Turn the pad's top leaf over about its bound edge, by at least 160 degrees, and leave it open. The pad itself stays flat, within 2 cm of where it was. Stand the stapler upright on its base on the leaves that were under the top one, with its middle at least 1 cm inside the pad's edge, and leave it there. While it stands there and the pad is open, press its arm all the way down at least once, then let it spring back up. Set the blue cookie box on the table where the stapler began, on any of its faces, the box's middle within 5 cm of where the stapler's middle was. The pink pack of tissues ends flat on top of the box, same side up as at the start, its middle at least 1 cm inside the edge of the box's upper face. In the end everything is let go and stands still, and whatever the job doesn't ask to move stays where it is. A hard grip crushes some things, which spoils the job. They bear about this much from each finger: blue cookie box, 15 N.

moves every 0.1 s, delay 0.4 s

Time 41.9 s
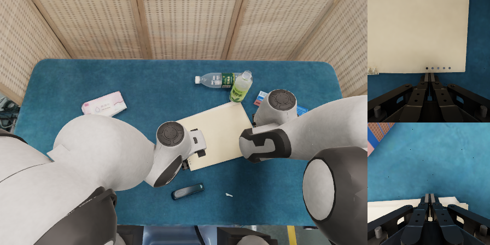C569 R578716320513599504530500404001e563564251 L502718296511599504528501404001e456563249

R494501494 L505506502
R494501494 L505506502
R494497493 L505506502
R493492491 L505506502
R493482491 L505506502
R492474491 L505506502
R490465491 L505506502
R488460490 L505506502
R485455490 L505506502
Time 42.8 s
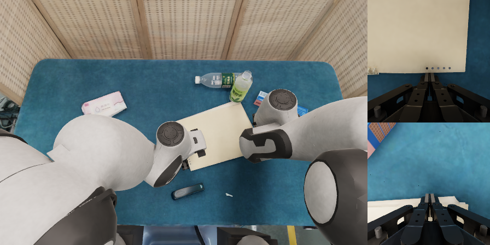C569 R578715319514599504529500404001e563563249 L502718296511599504528501404001e456563249

R483453489 L505506502
R485466490 L505506502
R488481491 L505506502
R492496492 L505506502
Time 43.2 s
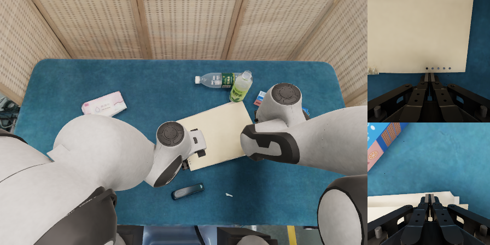C569 R577705319514599504529500404001e563559240 L502718296511599504528501404001e456563249

R495505493 L505506502
R496509494 L505506502
R496509494 L505506502
R495508495 L505506502
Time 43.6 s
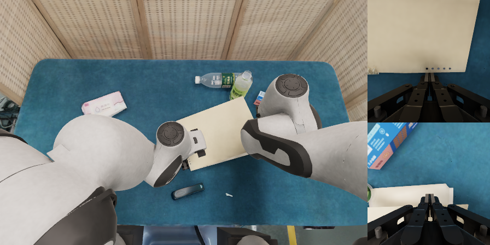C569 R574693318514599505529501404001e563555229 L502718296511599504528501404001e456563249

R495508495 L505506502
R495508496 L505506502
R495508496 L505506502
R495508495 L505506502
